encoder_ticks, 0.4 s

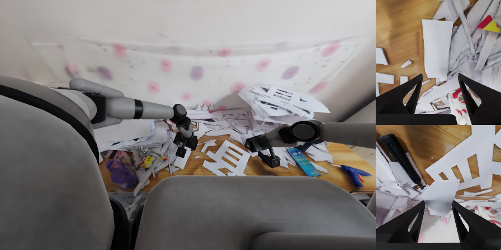R joints -62 87 -87 -123 -97 -27 -19, 376 -280 119, 42 5 -91, -25 97 -7, 59. L joints -67 33 -87 -95 -50 -41 -60, 401 74 62, 5 14 -99, 29 95 15, 78. Torso joints 600. Base. Camera 62 58 588, 70 0 -71, 0 -100 1
1341,3033,1064,653,943,1735,1833,59,1288,2418,1063,968,1479,1587,1362,78,600,0,0,2048

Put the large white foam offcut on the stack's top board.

1341,3033,1064,653,943,1735,1833,48,1293,2396,1061,978,1472,1582,1352,79,600,0,0,2048
